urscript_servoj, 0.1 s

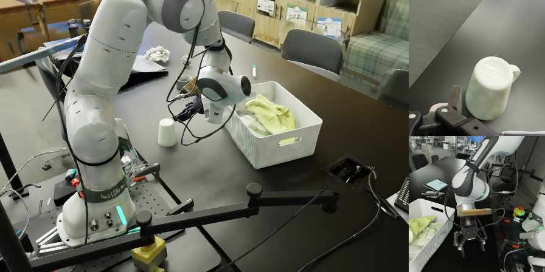R joints -12 26 26 -131 56 126 27, 401 288 173, -33 76 -57, 89 45 8, 89. Camera -144 -734 879, 44 69 -58, 84 -54 0
servoj([-0.2032, 0.4500, 0.4569, -2.2891, 0.9791, 2.2007, 0.4789])
rq_move(0)

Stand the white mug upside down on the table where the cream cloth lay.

halt
